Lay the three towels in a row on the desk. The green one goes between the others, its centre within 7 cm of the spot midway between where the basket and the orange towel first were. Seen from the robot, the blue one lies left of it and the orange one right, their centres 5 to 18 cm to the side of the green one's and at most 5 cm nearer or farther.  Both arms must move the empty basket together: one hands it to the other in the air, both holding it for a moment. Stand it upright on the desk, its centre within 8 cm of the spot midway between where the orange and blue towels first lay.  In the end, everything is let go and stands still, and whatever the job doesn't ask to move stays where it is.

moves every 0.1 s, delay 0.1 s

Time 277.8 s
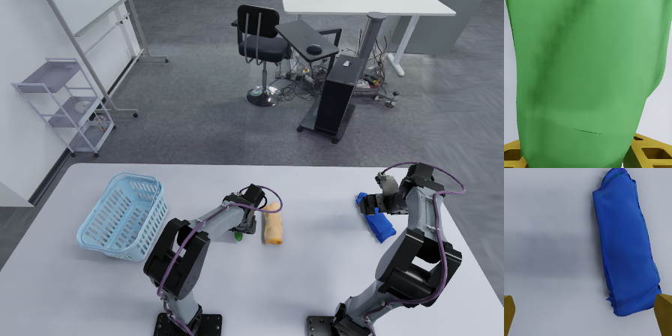C550 R615687356496593536600502506091 L491711350493596527599509492042

R527490499504488504500 L497513505506498503490
R518490499503490504500 L497509504505498504490
R505491499503492504500 L496507503504498504490
R497491498502493504500 L496507502504498504490
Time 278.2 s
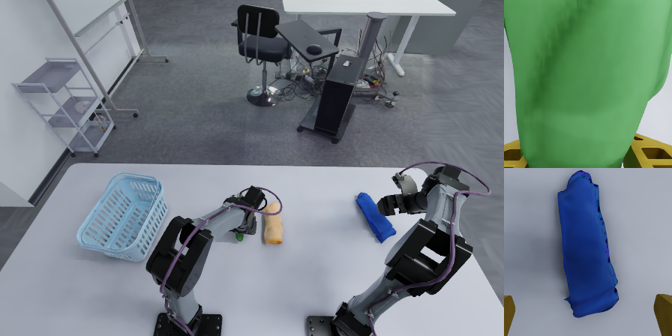C550 R627686357494592538599501512091 L491713351494596529599509492042

R493491498502495504500 L496507502504498504490
R494491499502496504500 L495507502504498504490
R495491500502497504500 L496506501503498504490
R495491500502497504500 L497503501502498503490
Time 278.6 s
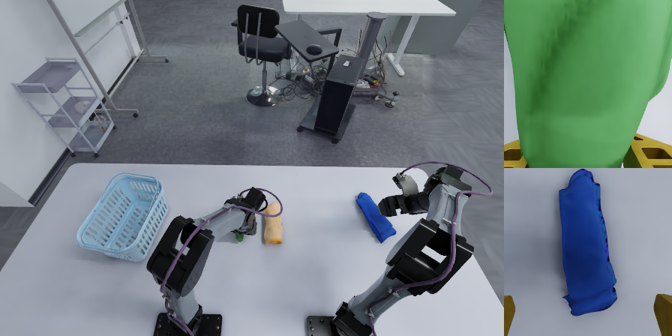C550 R627686356492592538599502516091 L491714352492595531599510493042

R496493499502498503500 L497502501
R497496498501498502500 L498501500
R498499498 L498501499
L498501499
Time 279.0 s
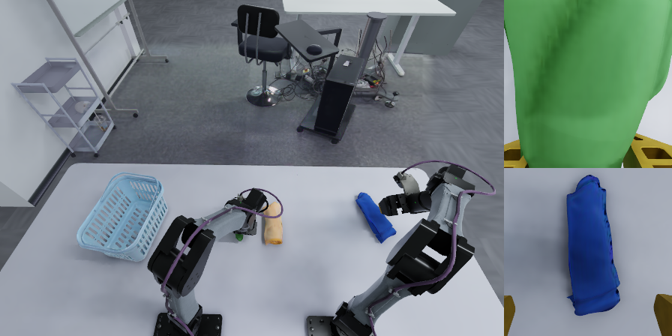C550 R626684356489591539598504518091 L490715352490594532599512495042

L499501499
L499501499
L499501499
L499501498
L499501499
L499501499
L499501498
L500501498
L500501498
R501509503 L499501499499501500528
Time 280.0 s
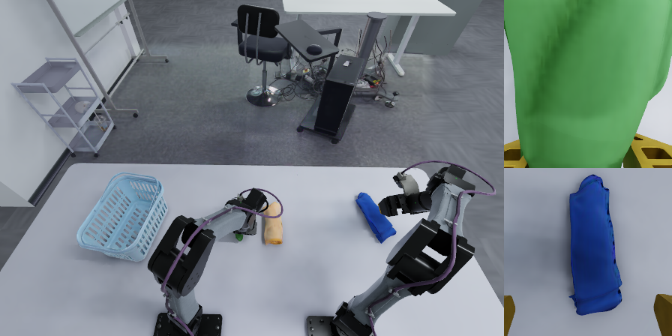C550 R626684356488591539598505519091 L490715352490594532599512495042

R501519505500499500500 L499501499499501500528
R501541509500497500500 L500491498499501500525
R500561513500495500500 L501480498
R497573518499495501500 L498456500
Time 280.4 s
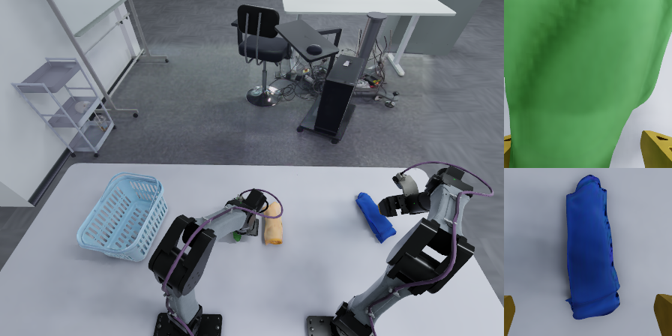C550 R626689357488591539598504519091 L490715352489594531599513495069

R496571523501496500500 L496433502
R494557527503496498500 L482413500505498495500
R493547526504498497500 L465405494505495494500
R495535522504499498500 L443416484503492493500
